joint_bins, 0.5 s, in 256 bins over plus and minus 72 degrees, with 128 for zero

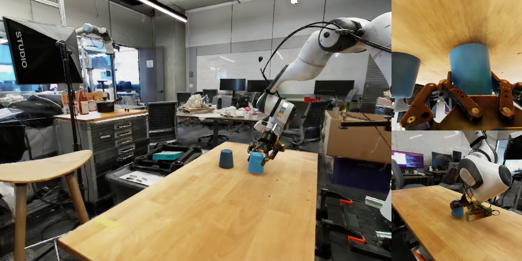R joints -29 33 -6 -116 55 112 -148, 503 -148 52, 18 74 -65, -97 25 1, 68. Camera 252 812 400, 51 -84 -20, -86 -52 0

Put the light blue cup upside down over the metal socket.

128 128 128 128 128 128 128 83
